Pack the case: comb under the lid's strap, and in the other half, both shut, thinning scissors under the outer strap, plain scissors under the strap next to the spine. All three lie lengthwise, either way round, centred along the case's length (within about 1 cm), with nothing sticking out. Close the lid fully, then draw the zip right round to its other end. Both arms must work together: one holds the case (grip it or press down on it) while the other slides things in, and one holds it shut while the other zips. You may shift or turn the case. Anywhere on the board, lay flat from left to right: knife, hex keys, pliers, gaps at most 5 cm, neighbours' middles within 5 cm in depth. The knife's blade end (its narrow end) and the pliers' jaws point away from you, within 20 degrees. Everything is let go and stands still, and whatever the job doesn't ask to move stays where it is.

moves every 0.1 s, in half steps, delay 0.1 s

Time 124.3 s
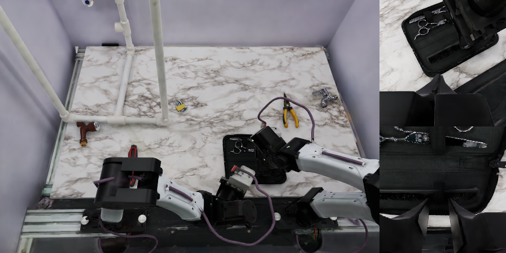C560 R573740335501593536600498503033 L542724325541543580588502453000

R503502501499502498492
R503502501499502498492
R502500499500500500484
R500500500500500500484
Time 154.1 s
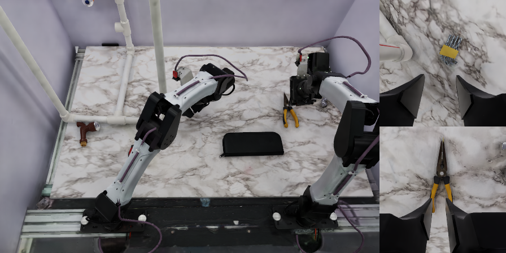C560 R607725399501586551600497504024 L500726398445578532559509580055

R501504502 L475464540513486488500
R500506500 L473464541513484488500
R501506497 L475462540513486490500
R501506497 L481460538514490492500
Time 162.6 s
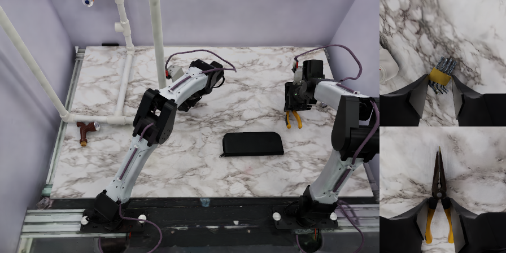C560 R607732399502587550600497501036 L495732406447580529553504585040

R427436473506500500490 L532440414508518503490
R445456481 L525446440512514502490
R448468478504504500490 L522460448515514500490
R447476476504506500490 L518472449515512500490
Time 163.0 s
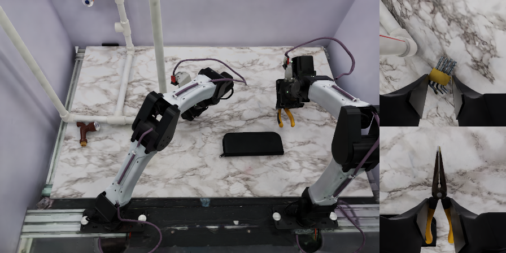C560 R595724396500586551600497505036 L501727393448579532561508579040

R433482469504506500490 L517480431512514504490
R440484470504504500490 L521474444513512501490
R440488468504506500490 L506468446514514497490
R444492469504508500490 L478468446513514495490
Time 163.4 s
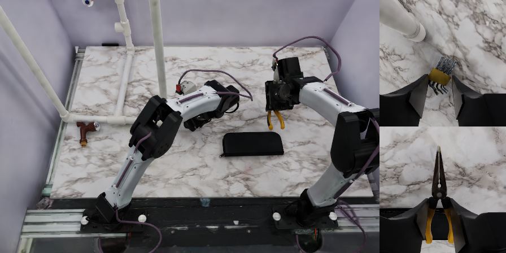C560 R584722392500586551600497506036 L503728383449577537567509574040

R435494466504508500490 L456470440511514496490
R445496470504506500490 L468468457512512493490
R446494472504508500490 L468472463512514493490
R446494472504510500490 L460480460509516494490
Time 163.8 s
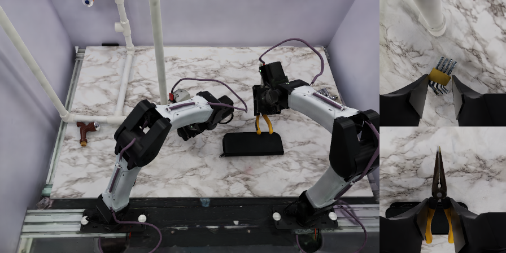C560 R573722387499586551600497506036 L497726374452578540570507571040

R435494468504508500490 L442486448506518498490
R444492473504506500490 L454482460505514496490
R445492475504508500490 L457482463506516493490
R444492479506510500490 L455486462504516494490
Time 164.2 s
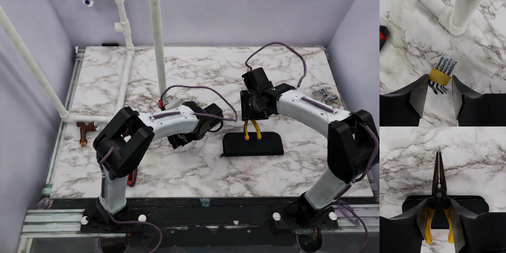C560 R562723381499586550600497507036 L489725366455578544575506566040

R433490478506508500490 L440494449503518497490
R441490487507508501490 L450492457501514497490
R466492501506508500490 L452492457502514495490
R494496513504510500490 L449498454500516494490
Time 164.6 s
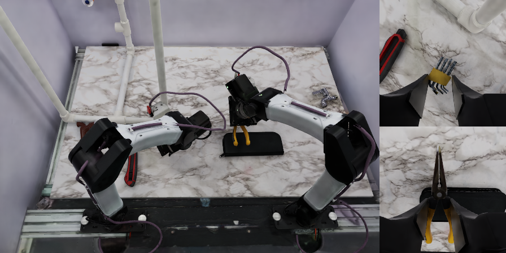C560 R551722376498586551600498507036 L481724359459578547579505561040

R509498516504510499490 L441502444499516496490
R507496517504506499490 L442510446496516495490
R505496517506506498490 L452520455496514495490
R506496519506504498490 L467524466496512495490
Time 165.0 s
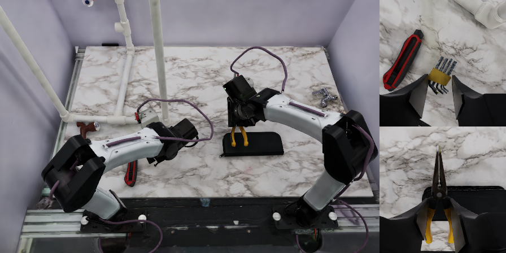C560 R551722375500586551600497505036 L472723352463578550583504555040

R505496517504504499490 L483536479497508497490
R503496512 L498540490499506496490
R501496508 L501542493
R501498504 L501544493
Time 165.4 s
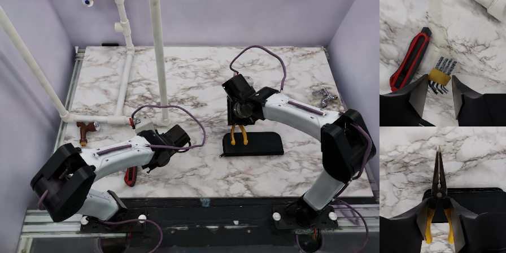C560 R551722377501585552600496504036 L468727349465579551585505552040

L502540495
L502534495
L501532493
L500530494
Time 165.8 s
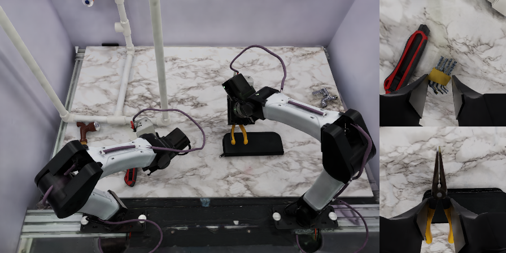C560 R551721377501585552600496504036 L469731350465579551585504552040

L499530492
L498530490
L498530490
L498526490
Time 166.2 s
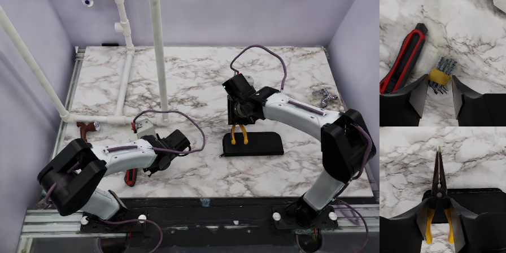C560 R551721377501585552600496503036 L469733350465579551585504552040

L498522490
L498516490
L496514491
L496514489
